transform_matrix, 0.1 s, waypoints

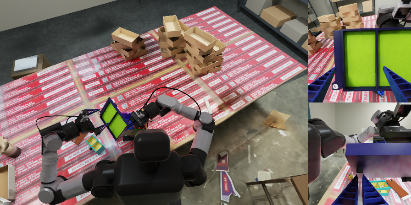R 248 132 279, -55 84 -5, 82 55 15, 10. L 321 249 321, 57 -78 -25, -82 -55 -16, 101. Camera -200 -37 1220, 55 -1 -83, -6 -100 -3
right matrix: -0.154 0.822 -0.548 0.248 -0.047 0.548 0.835 0.132 0.987 0.154 -0.046 0.279; gripper: 0.010
left matrix: 0.018 -0.821 0.570 0.321 -0.298 -0.549 -0.781 0.249 0.954 -0.156 -0.255 0.321; gripper: 0.101

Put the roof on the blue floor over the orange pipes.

right matrix: -0.155 0.822 -0.547 0.249 -0.046 0.548 0.836 0.132 0.987 0.154 -0.047 0.279; gripper: 0.000
left matrix: 0.018 -0.823 0.567 0.330 -0.303 -0.545 -0.782 0.235 0.953 -0.158 -0.259 0.316; gripper: 0.102
